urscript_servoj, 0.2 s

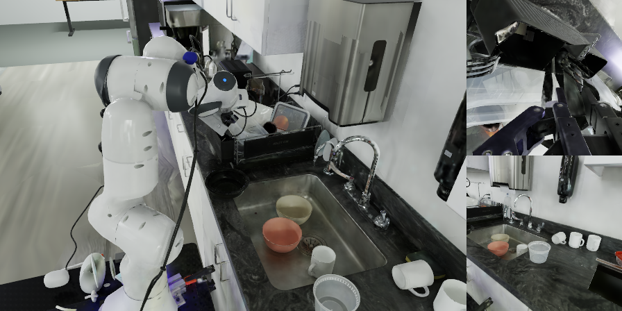R joints 39 8 21 -122 56 168 -29, 373 592 242, 17 70 -70, -62 63 47, 20. Camera 49 -616 841, 25 81 -53, 96 -29 0
servoj([0.6840, 0.1374, 0.3609, -2.1236, 0.9814, 2.9316, -0.5082])
rq_move(196)

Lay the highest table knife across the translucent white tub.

servoj([0.6815, 0.1282, 0.3597, -2.1295, 0.9829, 2.9257, -0.5097])
rq_move(254)
